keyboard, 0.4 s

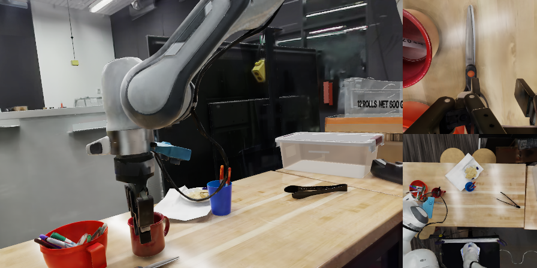R -137 249 515, 2 100 -1, 45 -2 -90, 42. Camera 350, -1 11 99, 100 7 0

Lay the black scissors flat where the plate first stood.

> a2 f3 s2
